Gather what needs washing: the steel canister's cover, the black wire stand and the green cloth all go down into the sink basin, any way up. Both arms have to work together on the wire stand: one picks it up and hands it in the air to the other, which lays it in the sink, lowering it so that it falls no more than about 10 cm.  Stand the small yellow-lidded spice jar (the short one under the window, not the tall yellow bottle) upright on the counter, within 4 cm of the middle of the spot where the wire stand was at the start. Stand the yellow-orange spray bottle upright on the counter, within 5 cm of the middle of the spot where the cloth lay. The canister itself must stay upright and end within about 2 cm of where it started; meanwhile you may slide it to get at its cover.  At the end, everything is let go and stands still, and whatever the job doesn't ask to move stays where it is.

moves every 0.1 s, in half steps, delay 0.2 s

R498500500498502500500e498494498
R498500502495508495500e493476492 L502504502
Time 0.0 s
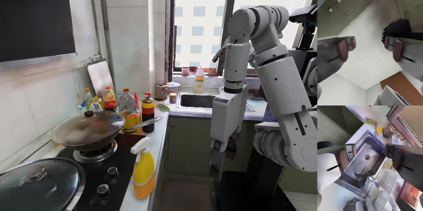C523 R626548589446584503459471586101e741500622 L559603359509599505571490570102e585561326

R493496503492516490500e483448482 L502504502
R485496503489524485500e473424472
R475496503488530481500e459404462
R467498503488536479500e440392456
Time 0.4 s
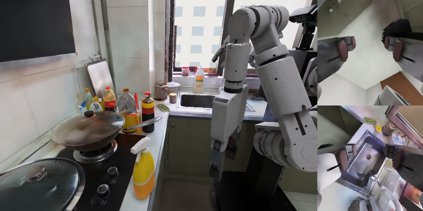C523 R624546589449586503466476591101e739493620 L559603359509599505571490569102e585561326

R455502498488540479500e421388450
R442508494491540477500e399390445
R431518487493540478500e378394441
R425530480494540478500e364408438
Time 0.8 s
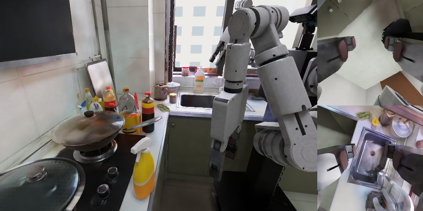C523 R616545588462592507491489599101e726472610 L559603359509599505571490569102e585561326

R420542474498536479500e350424437
R417554468498532479500e344444437
R425564461500530482500e351464443
R431570458501526484500e358482447
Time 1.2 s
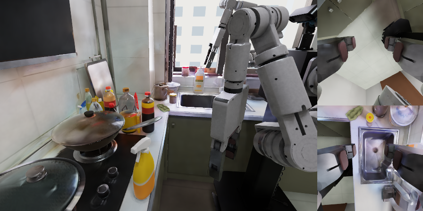C523 R599551583478597511519493598101e699454597 L559603359509599505571490569102e585561326

R442568457499520485500e375494452
R453562461499516487500e396504459
R468552470500512492500e422508471
R483534482501506494500e454506484
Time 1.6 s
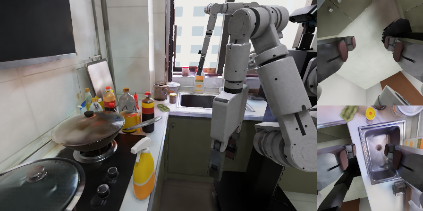C523 R584564574490599514536491593101e672450586 L559603359509599505571490569102e585561326

R497516493e480504496
R502504498
R504502501
R503502503
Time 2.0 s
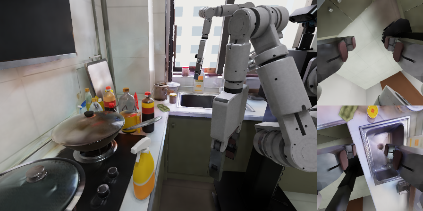C523 R580569570493599514539489591101e662451583 L559603359509599505571490569102e585561326

R502502502
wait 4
R489504502500504500500e492502498
R456518507502512502500e461510490
R413536514503524505500e425522480
R380558517507532508500e390538468
R355582518508538510500e368558459
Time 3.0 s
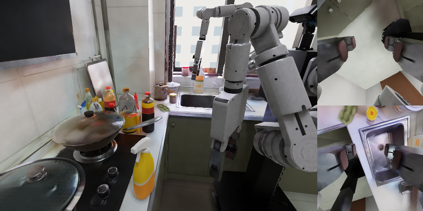C523 R574571571493599515546489588101e655453581 L559603359509599505571490569102e585561326

R348604512506540510500e359580451
R344624503506540511500e356602446
R352638492507538514500e369616445
R369644480505532513500e387624447
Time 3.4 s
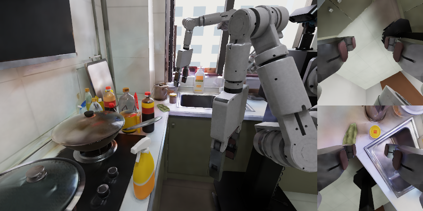C523 R542589574490597522570491571101e629466572 L559603359509599505571490569102e585561326

R397638474501528513500e410620452
R417624468499524512500e434610457
R443596471500516508500e454586465
R472560480499510504500e474554478
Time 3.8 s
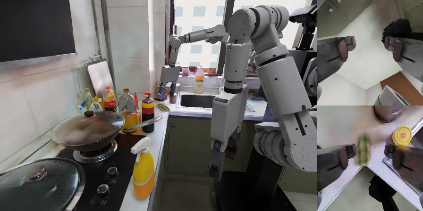C523 R516617570486595527586498551101e607490562 L559603359509599505571490569102e585561326

R492524490e492520492
R498504500
hold
hold
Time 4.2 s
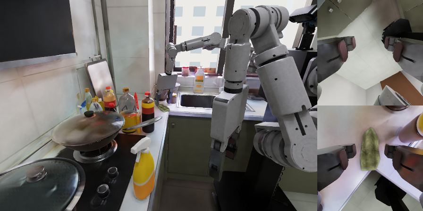C523 R510628567485595527589501545101e601501558 L559603359509599505571490569102e585561326

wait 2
R500502500
R500506500
R500506500
R500504500
R500504500
R500506500
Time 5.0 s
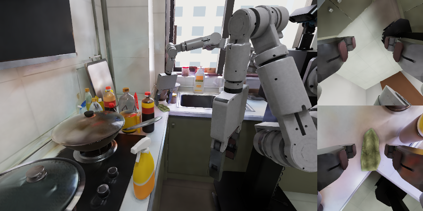C523 R510628567485595527589501545101e601501558 L559603359509599505571490569102e585561326

R500506500
R500506500
R500506500
R500506500
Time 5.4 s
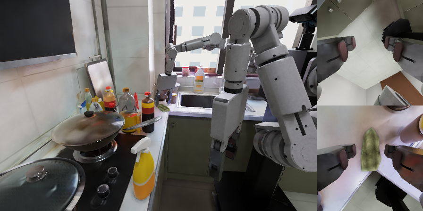C523 R510629567485595527589501545101e601501558 L559603359509599505571490569102e585561326

R502506500502498502500
R502504500
R502504500
R500504500
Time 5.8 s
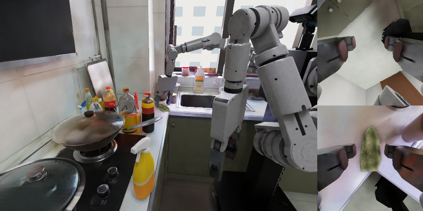C523 R510631566484595528589501546101e601501558 L559603359509599505571490569102e585561326

R500504500
R500504500
R500506500
R500506500
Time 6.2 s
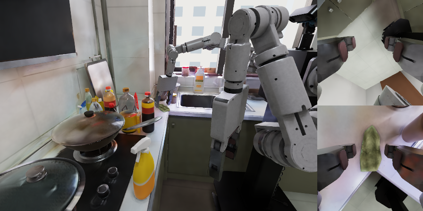C523 R510631566484595528589502546101e602501558 L559603359509599505571490569102e585561326

R500506500
hold
R500504500
R500504500
